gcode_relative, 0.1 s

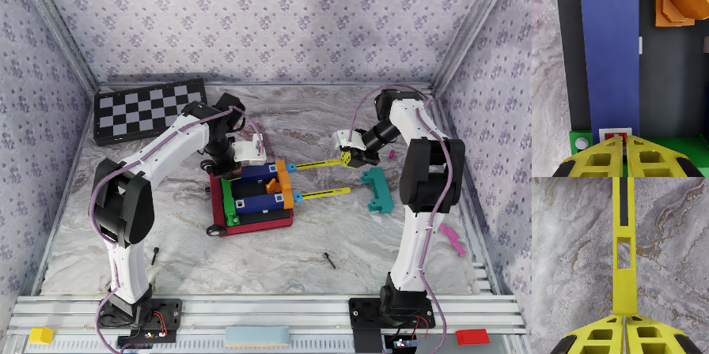R 387 -223 81, -9 55 -83, 99 16 0, 0. L 330 79 119, 3 -23 -97, -99 -17 1, 0. Camera -170 -2 953, 50 0 -86, 0 -100 0

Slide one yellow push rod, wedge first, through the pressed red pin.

T1 G91 G1 X-1.1 Y5.2 Z-0.3
